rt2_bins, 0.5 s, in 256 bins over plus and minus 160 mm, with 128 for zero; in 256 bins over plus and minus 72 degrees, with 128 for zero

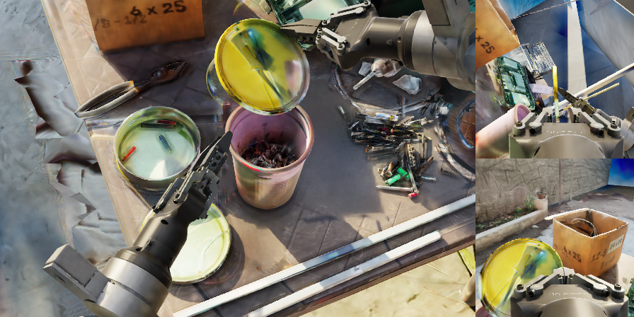R 652 -213 235, 70 58 -42, 63 -78 -1, 2. L 528 -72 232, 65 -76 0, -38 -32 87, 27. Camera 126 72 966, 45 -18 -88, -38 -92 0

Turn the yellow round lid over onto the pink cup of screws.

0 113 141 129 130 124 129 255 128 128 128 128 128 128 190
